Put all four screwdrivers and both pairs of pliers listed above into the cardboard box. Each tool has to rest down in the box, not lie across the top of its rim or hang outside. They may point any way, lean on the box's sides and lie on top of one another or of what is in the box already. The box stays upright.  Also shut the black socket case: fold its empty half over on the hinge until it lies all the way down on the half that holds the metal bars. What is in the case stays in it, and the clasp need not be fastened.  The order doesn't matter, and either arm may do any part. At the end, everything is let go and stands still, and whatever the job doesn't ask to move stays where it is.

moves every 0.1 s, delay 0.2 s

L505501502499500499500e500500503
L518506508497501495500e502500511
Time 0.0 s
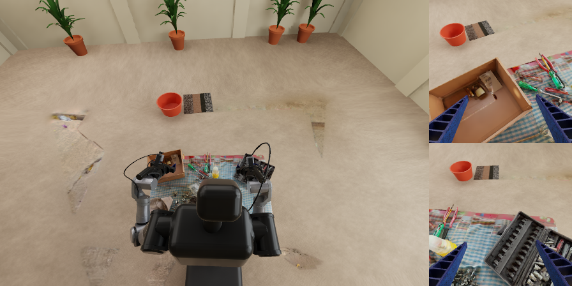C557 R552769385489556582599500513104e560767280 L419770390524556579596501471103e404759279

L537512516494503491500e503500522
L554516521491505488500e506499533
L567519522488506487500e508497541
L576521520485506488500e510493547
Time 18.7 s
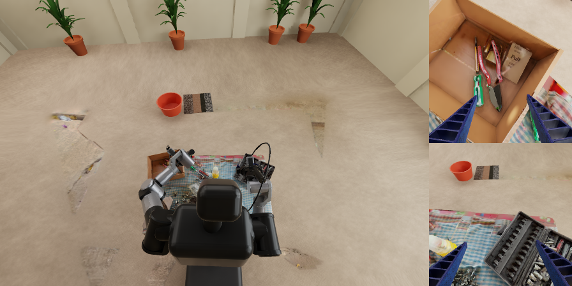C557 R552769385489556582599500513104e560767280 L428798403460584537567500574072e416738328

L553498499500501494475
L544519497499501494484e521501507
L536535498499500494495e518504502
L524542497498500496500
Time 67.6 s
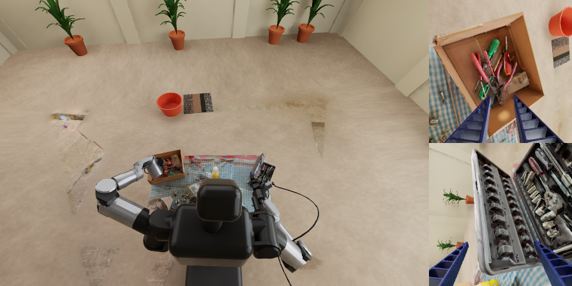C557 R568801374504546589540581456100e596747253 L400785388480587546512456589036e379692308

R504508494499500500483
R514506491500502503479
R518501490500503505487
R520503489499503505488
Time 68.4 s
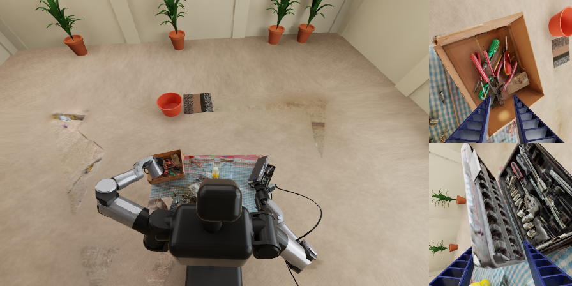C557 R575805368504550587534581452067e599742250 L400785388480587546512456589036e379692308

R511500493500503503500
R510502493500502503500
R510505492500502503500
R513509491499502503500
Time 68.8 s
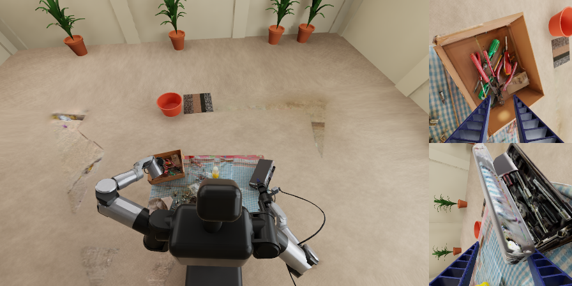C557 R580806365505549587528583451067e598741246 L400785388480587546512456589036e379692308

R512510492499502503500
R510510493
R508509494500501501500
R504505489
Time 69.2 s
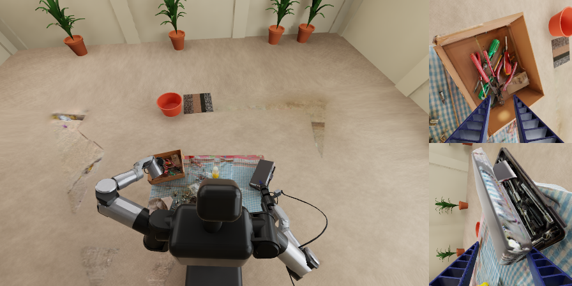C557 R584809362505550586524583450067e597740243 L400785388480587546512456589036e379692308

R502502483
R500494480
R499487481
R499474483
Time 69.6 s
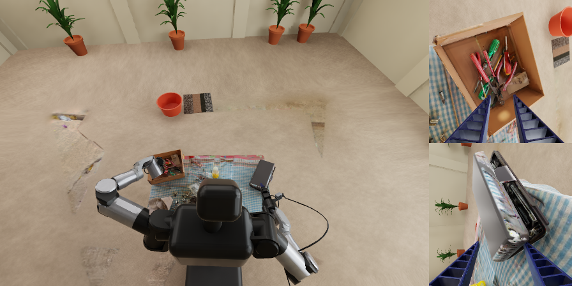C557 R585810356505551586523583450067e595738238 L400785388480587546512456589036e379692308

R499465483
R499476491
R499492497
hold
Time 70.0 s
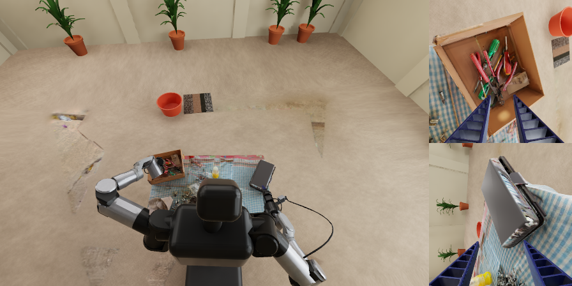C557 R585800350505550586524583450067e596731233 L400785388480587546512456589036e379692308

hold
hold
hold
hold
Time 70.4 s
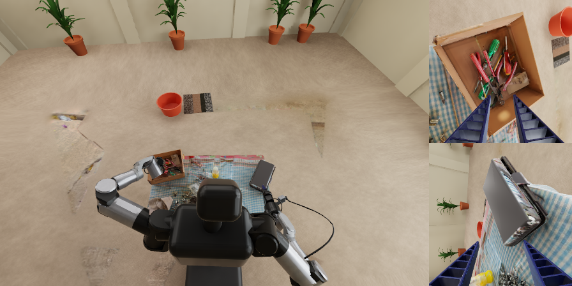C557 R585799350505550586524583450067e596730232 L400785388480587546512456589036e379692308

hold
hold
hold
hold
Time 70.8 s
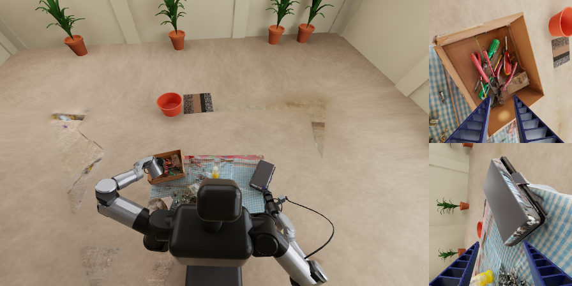C557 R585799350505550586523583450067e596730232 L400785388480587546512456589036e379692308

hold
hold
hold
hold
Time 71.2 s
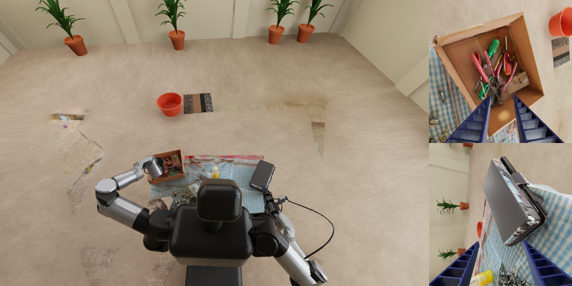C557 R585799350505550586523583450067e596730232 L400785388480587546512456589036e379692308

done
